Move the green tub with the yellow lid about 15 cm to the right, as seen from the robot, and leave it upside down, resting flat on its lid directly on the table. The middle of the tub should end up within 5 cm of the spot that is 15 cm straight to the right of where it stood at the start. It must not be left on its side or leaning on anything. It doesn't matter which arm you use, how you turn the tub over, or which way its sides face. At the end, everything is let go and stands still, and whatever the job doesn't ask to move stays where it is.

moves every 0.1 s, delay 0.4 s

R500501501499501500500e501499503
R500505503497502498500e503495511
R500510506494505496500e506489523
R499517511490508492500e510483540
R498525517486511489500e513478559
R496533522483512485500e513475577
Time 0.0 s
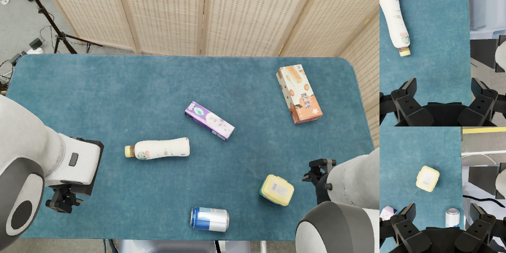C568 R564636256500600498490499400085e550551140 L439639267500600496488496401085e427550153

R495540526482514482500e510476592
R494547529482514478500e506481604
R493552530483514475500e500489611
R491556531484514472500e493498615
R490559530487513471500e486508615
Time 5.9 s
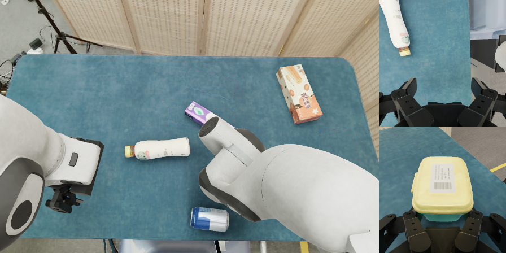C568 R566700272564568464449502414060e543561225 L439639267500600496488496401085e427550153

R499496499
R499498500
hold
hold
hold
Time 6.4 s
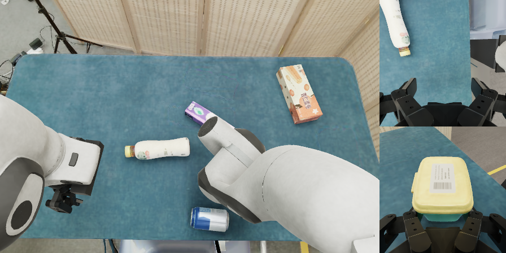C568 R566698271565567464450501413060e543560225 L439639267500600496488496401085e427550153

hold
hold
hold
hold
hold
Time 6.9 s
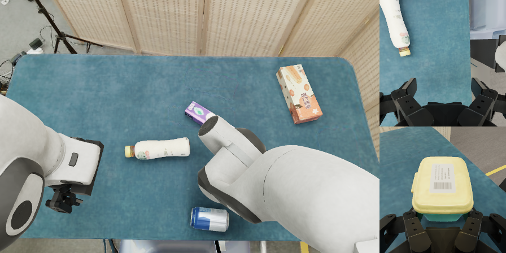C568 R565697271564567463450500414060e543559224 L439639267500600496488496401085e427550153

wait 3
R503495500502499504490
R507488499503498508490
R512484499506497516490
R516483497509496522490
R519482494511495526490
R519482490512495527490
R517483488513494527490
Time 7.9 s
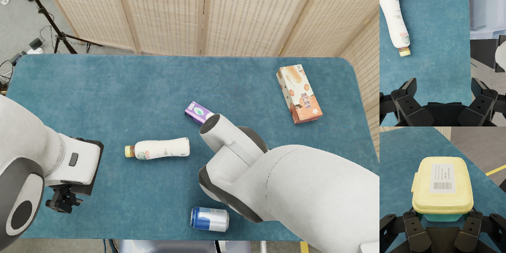C568 R566696272562569463450498413060e544558223 L439639267500600496488496401085e427550153

R514485488513494527490
R512487489513494527490
R510488490513494526490
R510489492514494526490
R510490493514494525490
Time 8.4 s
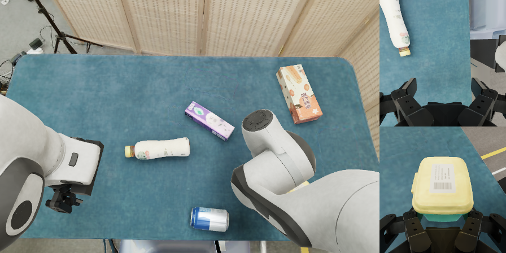C568 R573691273540588473456493411060e553550209 L439639267500600496488496401085e427550153

R509491494514494525490
R510491494514494524490
R510492495514494523490
R510493496514494522490
R510495497513495522490
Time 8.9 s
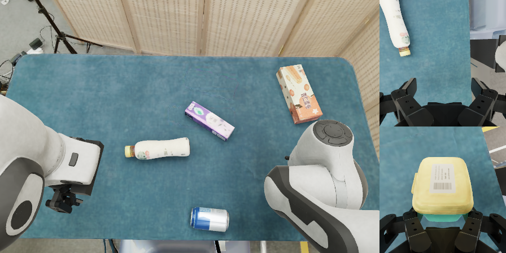C568 R578688272508599485464489407060e559545197 L439639267500600496488496401085e427550153

R509496495512495522490
R508501495511495523490
R509506498511495523490
R510514500509495520490
R510521500507496517490
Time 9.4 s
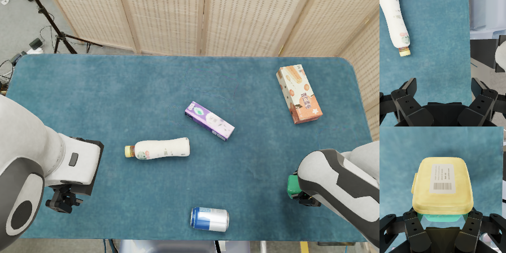C568 R580686271476597500473493404060e562545193 L439639267500600496488496401085e427550153

R509520500504497510490
R508519500502498507490
R506516500501498505490
R505511499501499503490
R506508498
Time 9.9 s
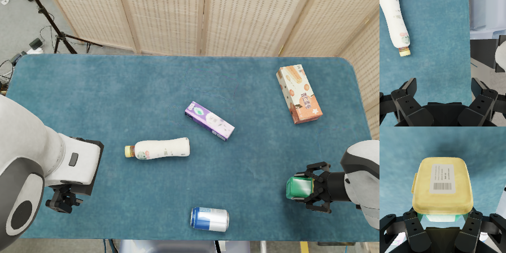C568 R581687270449585510480499402060e565546198 L439639267500600496488496401085e427550153

R506505497
R506503497
R506503497499502500525
R505503497499502500525
R504503497499501500525
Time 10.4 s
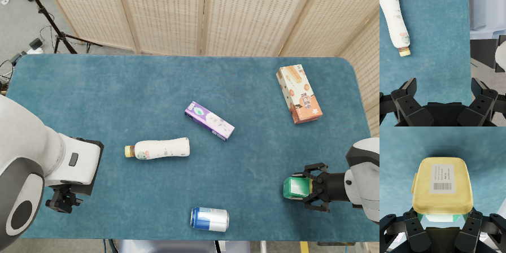C568 R581691271444582510483500401060e567549205 L439639267500600496488496401085e427550153

R502502498500500500518
R501502499499500494509
R501501499498500489500
R501501499496500481500
R499500497495500475500
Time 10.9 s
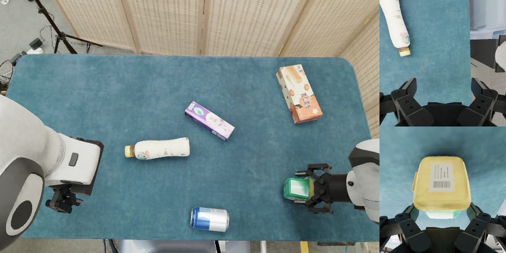C568 R583692270444582511481500402080e567549205 L439639267500600496488496401085e427550153

R496497496495501472500
R494494496496501471500
R494493496497502470500
R496493496498502471500
R496494497499502471500
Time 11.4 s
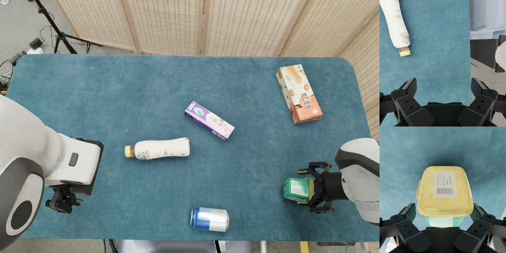C568 R585694271460592505483499401085e565548204 L439639267500600496488496401085e427550153

R495494498500502472500
R494495500501502472500
R492495502502502473500
R490496504502501474500
R489497504502501475500
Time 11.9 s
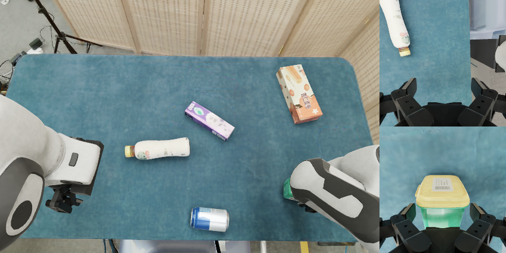C568 R587694269493600496484495401085e561546199 L439639267500600496488496401085e427550153

R489498503501501475500
R491499505500501474500
R493500508500501473500
R493502510500500472500
R493504510500499472500
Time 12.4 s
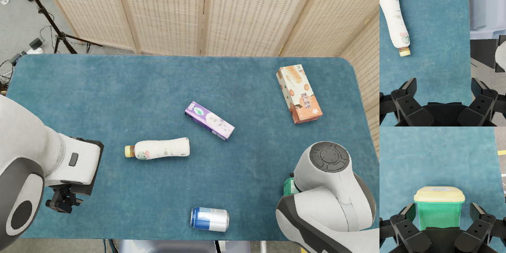C568 R588693268528596492483497402085e560546199 L439639267500600496488496401085e427550153

R493505510500499472500
R493506510500499476500
R494506511501499479500
R494505511503498486500
R495504511504498492500
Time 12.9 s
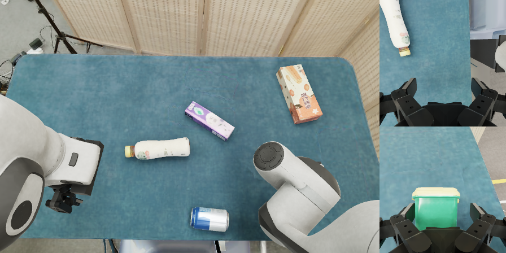C568 R588693267561578486481496402085e554548206 L439639267500600496488496401085e427550153

R494502509504498496500
R494499508505498498500
R494498508505498498500
R493498507505498498500
R493499505504499499500
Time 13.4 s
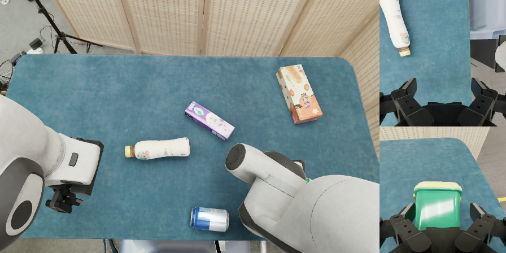C568 R588695268573566483481496402085e549552214 L439639267500600496488496401085e427550153

R494499503
R497499501
hold
hold
hold
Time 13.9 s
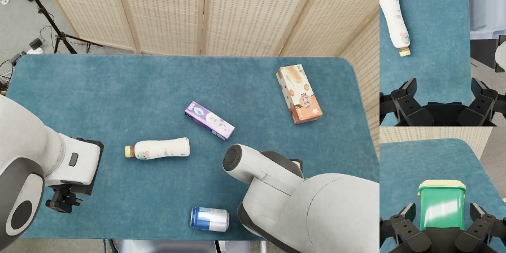C568 R587694269574566486482499402085e549553215 L439639267500600496488496401085e427550153

R501499499500500500460
R501499500500501500460
R501499500500501500460
R500500500500500500460
R500500500500500501460
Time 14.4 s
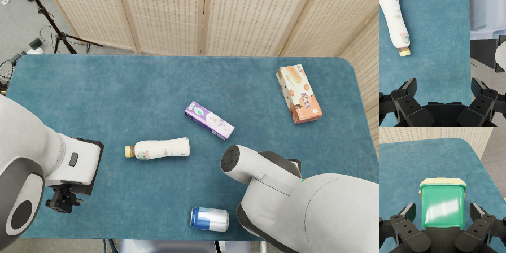C568 R586694270574566487482501402083e548553215 L439639267500600496488496401085e427550153

R500500500500500501460
R500493500500500501460
R500486500
R503478500499499504490
R505472499497497507490
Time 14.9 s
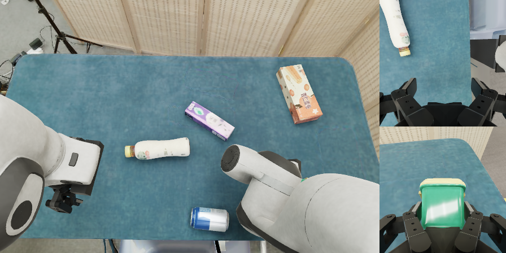C568 R587694270575565487482501402061e548553215 L439639267500600496488496401085e427550153

R510475496494494513490
R513480494492492519490
R515487493490491524490
R515491494490489527490
R513494495491488528490
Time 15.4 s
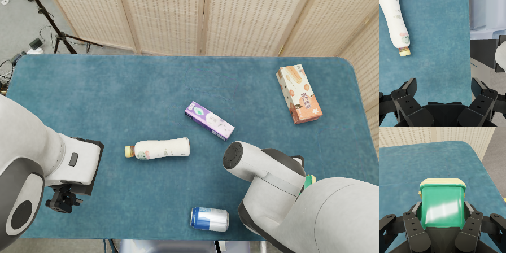C568 R587689272573567488484501401061e550551211 L439639267500600496488496401085e427550153

R511495497491487528490
R510496498492487527490
R509497500492486527490
R509499501493486527490
R510499503493486527490
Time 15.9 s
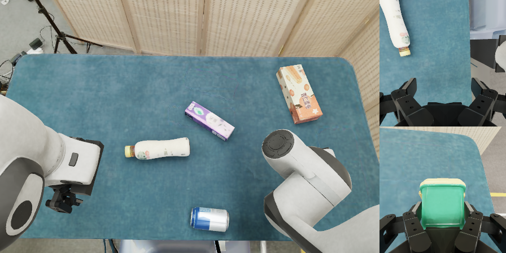C568 R594684271555582486495486401061e557546200 L439639267500600496488496401085e427550153

R511500506494486526490
R512500509494486526490
R514502509494486525490
R515504508492486525490
R515506508491486524490
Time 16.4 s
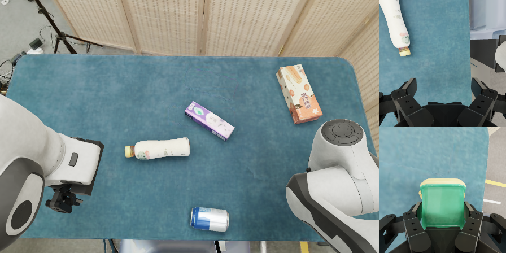C568 R598683269528594481515476404061e561545196 L439639267500600496488496401085e427550153

R515507508491486524490
R514508509491486525490
R514509509492487525490
R514511510492487525490
R513512511492487526490
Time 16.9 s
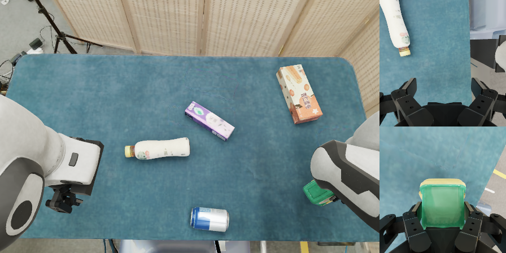C568 R601683269500597475536476410061e563547201 L439639267500600496488496401085e427550153

R511514511492487526490
R510515512492487526490
R509520512492487527490
R508524512493487527490
R507521513496491520490
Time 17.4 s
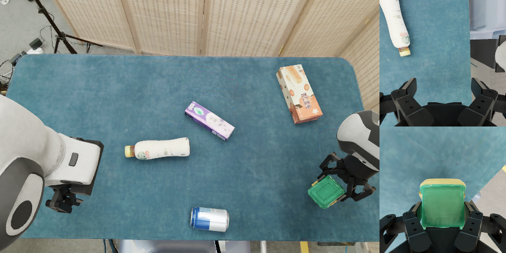C568 R605684268476589462556480419061e568553213 L439639267500600496488496401085e427550153

R506521512497493516490
R504518511498494514490
R502515510499495513490
R502514510500496511490
R502511509500497509490
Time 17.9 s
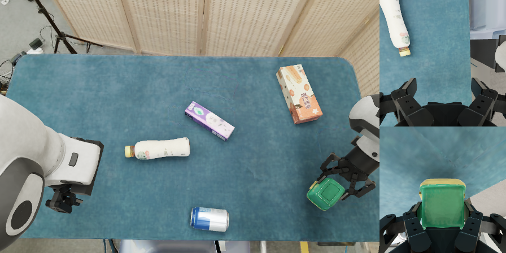C568 R607690268460576449570489429061e576565227 L439639267500600496488496401085e427550153

R502511508501498508490
R502510508501498508490
R502511508501498508490
R502510507501499507490
R502508507502499506490
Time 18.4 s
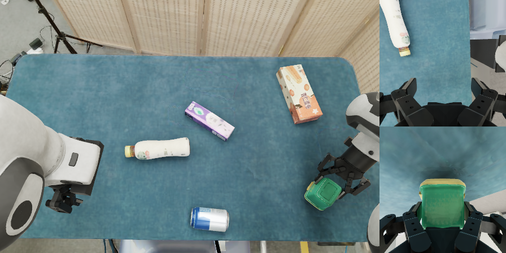C568 R607694269455569444574494433061e580572233 L439639267500600496488496401085e427550153

R501506507502500505490
R501503507502500505490
R500502507502500505490
R500502507502500505490
R501502505502500504490
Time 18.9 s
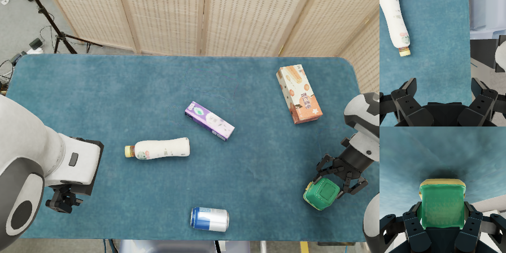C568 R608697269454567442576495435061e581576236 L439639267500600496488496401085e427550153

R501502503
R501502501
hold
hold
hold
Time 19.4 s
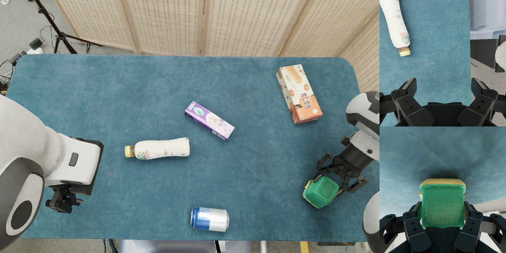C568 R608697271451566443576499435061e582577236 L439639267500600496488496401085e427550153

hold
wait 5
R500499499500500499524
R500498499500500499524
R500499499500500499524
R500499499500500499517
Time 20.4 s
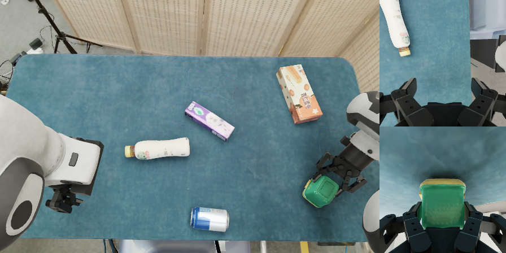C568 R608698271451566443576500435061e583578237 L439639267500600496488496401085e427550153

R504490505500500499507
R509481510
R515465516
R519453520
R520454519
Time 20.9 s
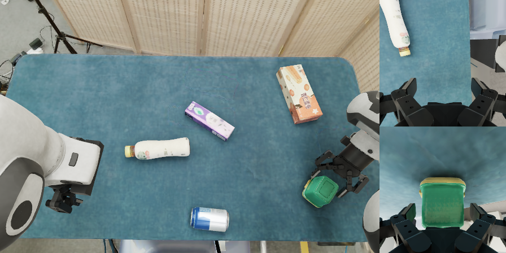C568 R608697271451566443576501435085e583577236 L439639267500600496488496401085e427550153

R520459516
R515476509498500497500
R510491503497500498500
R507501499497500498500
R505505497497500498500
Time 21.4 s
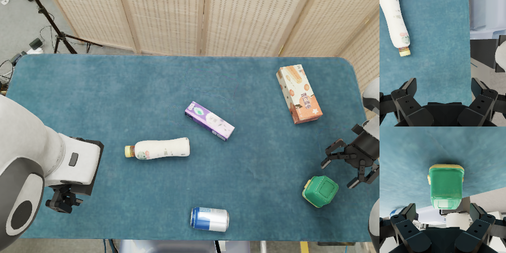C568 R611684278450566444576503435084e583576235 L439639267500600496488496401085e427550153

R506506498497500498500
R506506498497500497500
R505505499498500498500
R503504501
R502502502
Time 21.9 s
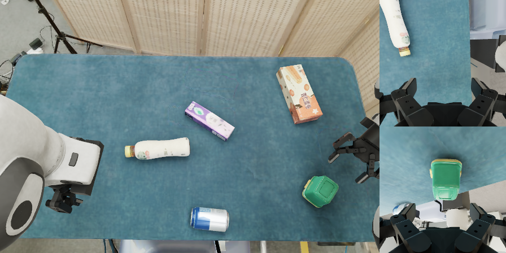C568 R613678279450566445576503435084e584575234 L439639267500600496488496401085e427550153

R501500502
hold
hold
hold
hold
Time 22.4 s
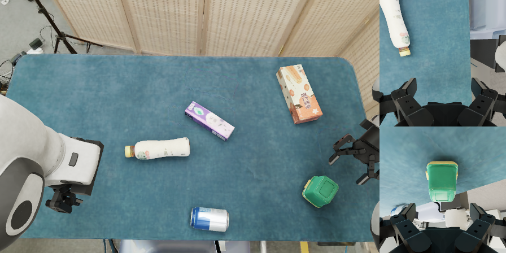C568 R614680279451566443576500435084e584576235 L439639267500600496488496401085e427550153

hold
hold
hold
hold
hold
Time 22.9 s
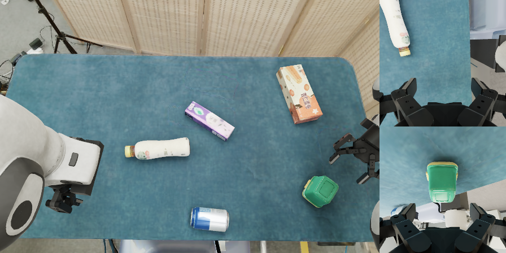C568 R615680279451566443576500435084e584576235 L439639267500600496488496401085e427550153

hold
hold
hold
hold
hold
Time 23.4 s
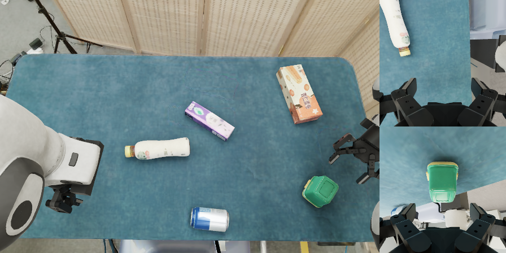C568 R614680279451566443576500435084e584576235 L439639267500600496488496401085e427550153

hold
hold
hold
hold
hold
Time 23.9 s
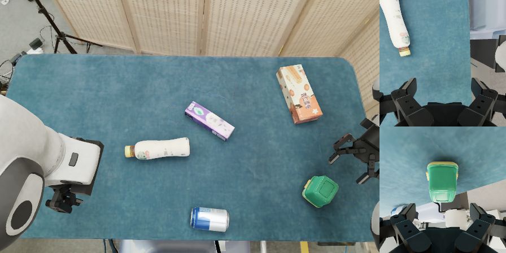C568 R614680279451566443576500435084e584576235 L439639267500600496488496401085e427550153

done
